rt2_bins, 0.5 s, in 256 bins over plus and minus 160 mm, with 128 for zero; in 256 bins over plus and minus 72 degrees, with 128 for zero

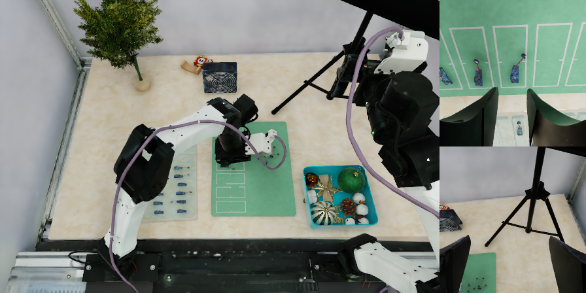R 315 -265 424, 99 -7 -11, -8 -100 -4, 86. L 309 19 49, -1 -20 -98, -100 3 1, 34. Camera -155 16 959, 49 2 -87, 0 -100 -2

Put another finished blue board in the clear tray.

0 128 128 128 128 128 128 0 128 128 115 128 128 128 155
